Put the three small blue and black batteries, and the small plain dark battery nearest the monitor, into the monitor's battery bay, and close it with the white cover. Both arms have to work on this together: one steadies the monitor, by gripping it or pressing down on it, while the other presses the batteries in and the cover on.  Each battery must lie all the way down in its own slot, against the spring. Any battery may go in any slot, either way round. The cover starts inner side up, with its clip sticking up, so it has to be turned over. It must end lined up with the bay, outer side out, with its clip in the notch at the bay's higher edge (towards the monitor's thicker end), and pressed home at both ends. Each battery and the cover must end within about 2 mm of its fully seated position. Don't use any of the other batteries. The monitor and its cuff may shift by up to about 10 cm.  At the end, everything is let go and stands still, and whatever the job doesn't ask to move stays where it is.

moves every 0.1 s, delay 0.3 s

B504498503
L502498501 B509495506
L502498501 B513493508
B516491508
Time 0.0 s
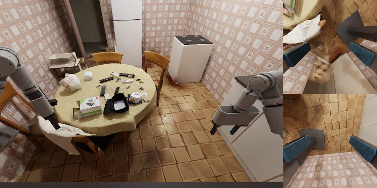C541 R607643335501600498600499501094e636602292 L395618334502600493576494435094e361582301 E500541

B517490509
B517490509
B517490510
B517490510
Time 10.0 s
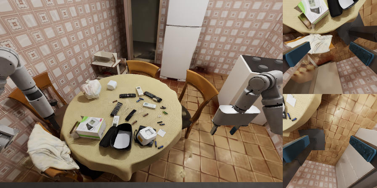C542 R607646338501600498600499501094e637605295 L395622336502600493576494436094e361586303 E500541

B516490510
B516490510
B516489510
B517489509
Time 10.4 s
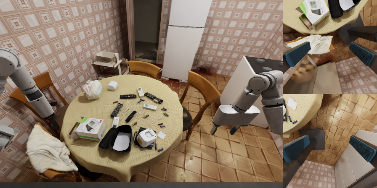C542 R606649340501600498600499500094e635608297 L394624340502600493576494435094e360588307 E500541

B517489509
B517489509
B516490510
B516490510
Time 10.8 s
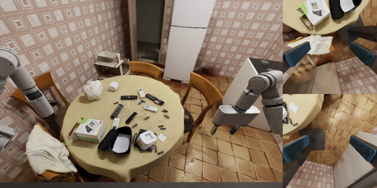C542 R607649336501600498600499500094e635608293 L395625337502600493575494435094e361588305 E500541

B516490510
B516490510
B516489510
B516489509
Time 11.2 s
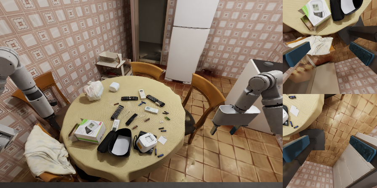C542 R606646339501600498600499500094e635605296 L394621340502600493576494435094e360585307 E500541

B516489510
B516490510
B516490510
B516490510
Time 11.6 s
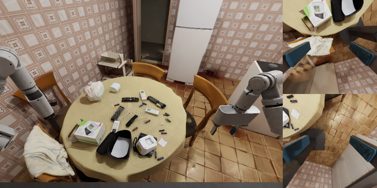C542 R607649337501600498600499500094e635608294 L395624339502600493575494434094e360588306 E500541

B516490509
B516490509
B516490510
B516490510
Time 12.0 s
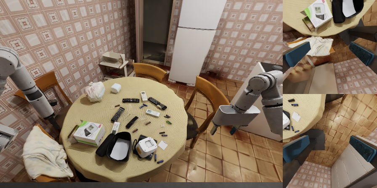C542 R606647338501600498600499502094e636606295 L394623335502600493577494436094e361586302 E500541

B517490510
B517490510
B517490510
B517490509
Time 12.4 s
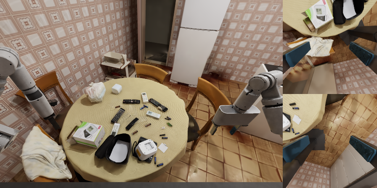C542 R610646338501600498600499501094e639605295 L398622336502600493576494435094e364585304 E500541

B517491509
B517491510
B517491510
B517491510
